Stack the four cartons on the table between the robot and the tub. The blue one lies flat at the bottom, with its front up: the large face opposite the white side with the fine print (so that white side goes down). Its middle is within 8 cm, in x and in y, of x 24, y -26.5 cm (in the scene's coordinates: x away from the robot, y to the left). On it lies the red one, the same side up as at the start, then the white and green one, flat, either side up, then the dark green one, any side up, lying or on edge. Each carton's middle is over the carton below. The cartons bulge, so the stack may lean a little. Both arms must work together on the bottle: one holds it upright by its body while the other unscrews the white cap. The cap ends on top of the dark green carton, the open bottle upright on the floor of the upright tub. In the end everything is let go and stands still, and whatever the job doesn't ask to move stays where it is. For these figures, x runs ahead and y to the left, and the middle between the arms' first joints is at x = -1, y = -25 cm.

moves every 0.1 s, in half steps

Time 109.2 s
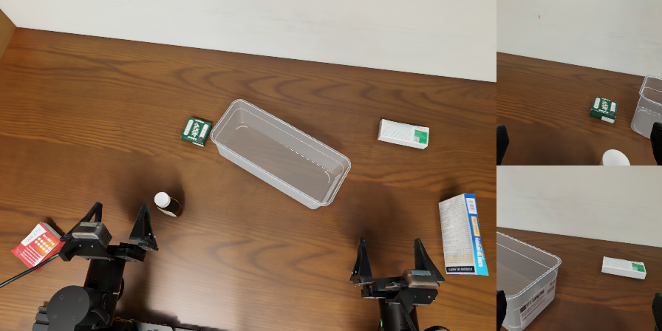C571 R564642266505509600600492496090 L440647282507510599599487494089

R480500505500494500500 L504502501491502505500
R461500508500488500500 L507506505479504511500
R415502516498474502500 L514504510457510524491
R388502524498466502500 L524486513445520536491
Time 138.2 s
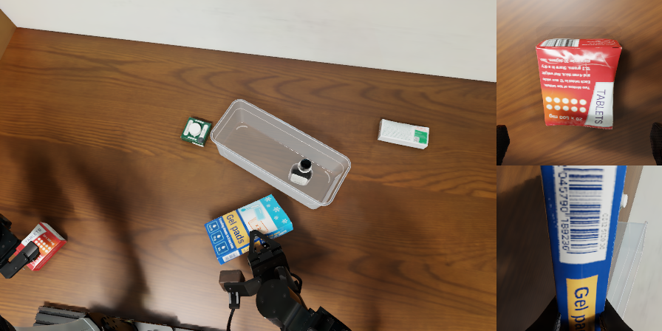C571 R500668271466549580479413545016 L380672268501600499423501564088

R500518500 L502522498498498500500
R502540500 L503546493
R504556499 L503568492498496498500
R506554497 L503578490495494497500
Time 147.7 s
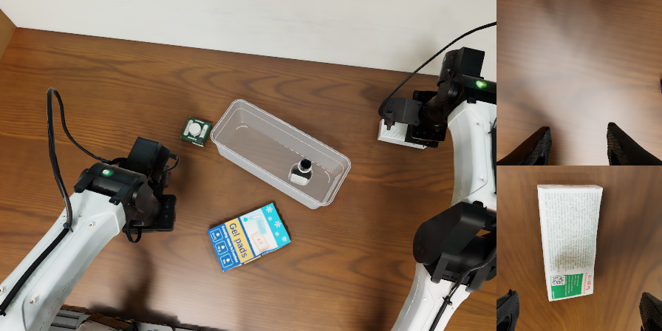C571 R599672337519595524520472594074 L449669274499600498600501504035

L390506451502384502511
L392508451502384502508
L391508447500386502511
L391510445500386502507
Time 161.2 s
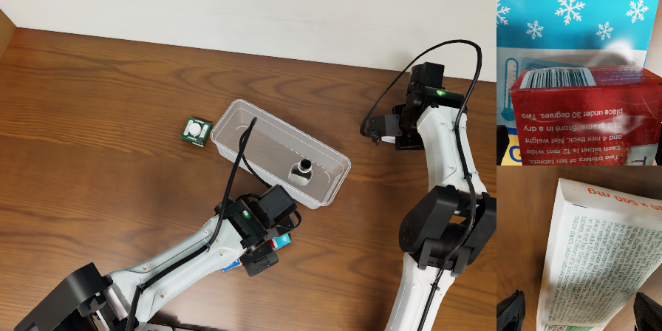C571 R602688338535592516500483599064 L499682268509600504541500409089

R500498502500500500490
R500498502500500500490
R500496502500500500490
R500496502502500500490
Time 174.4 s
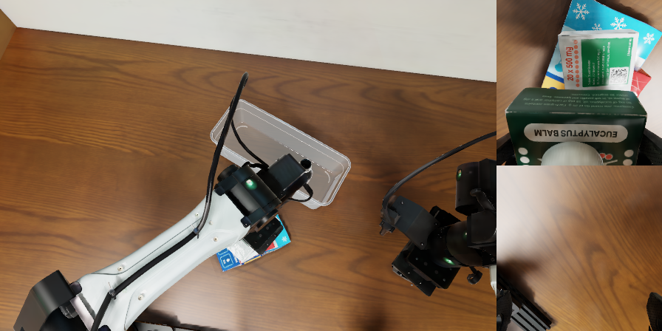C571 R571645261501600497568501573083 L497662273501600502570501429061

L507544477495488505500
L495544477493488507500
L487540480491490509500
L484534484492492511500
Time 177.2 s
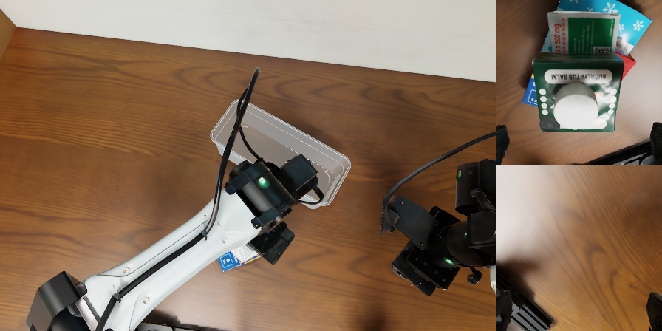C571 R571645261501600497568501573083 L499656269496600497574501433089

L484454516507488491500
L435470513505472495500
L393464515505458495500
L363458516507444495500
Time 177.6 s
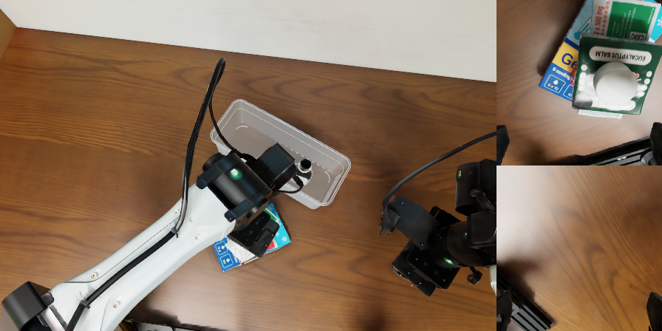C571 R571645261501600497568501573083 L488653271497600497583501444089

L355458515507440495500
L352464511505438495495
L352470511506440497495
L352472509506440497500
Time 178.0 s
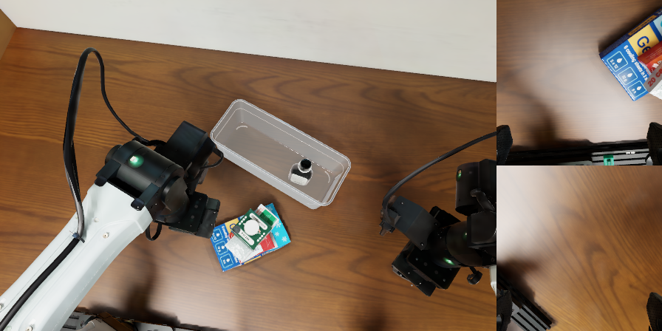C571 R571645261501600497568501573083 L464649274499600498597501476084

L352472509506442497500
L357472506506446497500
L367474505506452499500
L401480500504466499500
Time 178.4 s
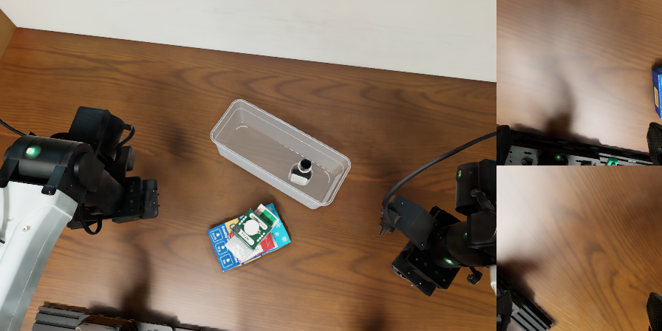C571 R571645261501600497568501573083 L441646276500600497599501511084

L429482500504478499500
L464484501506492499500
L482482503508500499500
L492484503508502501500
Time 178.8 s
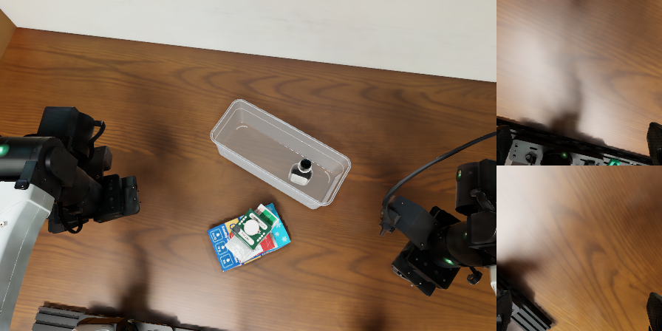C571 R571645261501600497568502573083 L435646275500600496598501518084

L492484503508502501500
L494484503508502501500
L494484503508502499500
L494484503508502499500
L497486505506500499500
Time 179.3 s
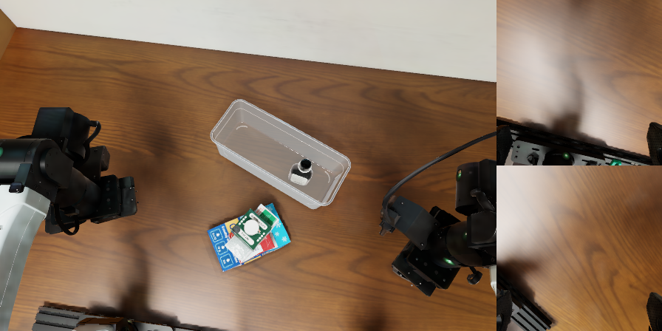C571 R571645261501600497568502573083 L434645275500600498598500517084

L499490504
L501494504
hold
hold
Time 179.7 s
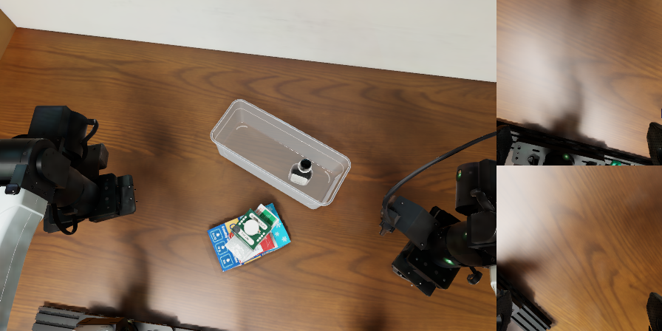C571 R571645261501600497568502573083 L434644276500600499598500517084

hold
hold
hold
hold
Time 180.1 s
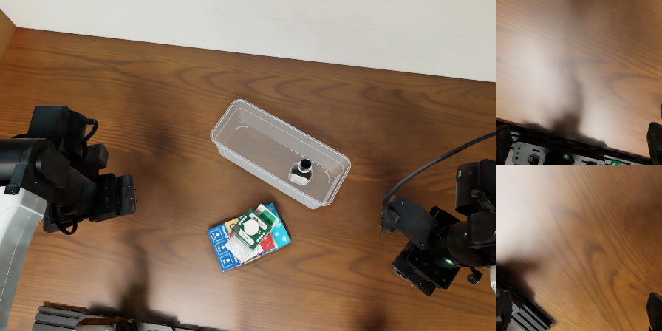C571 R571645261501600497568502573083 L434644276500600499598500517084

hold
hold
hold
hold
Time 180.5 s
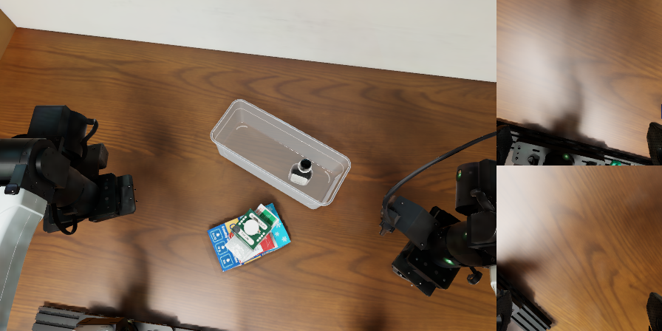C571 R571645261501600497568502573083 L434644276500600499598500517084

hold
hold
hold
hold
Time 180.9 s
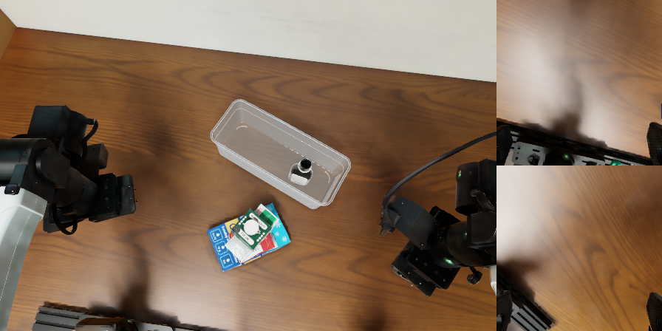C571 R571645261501600497568502573083 L434644276500600499598500517084

done
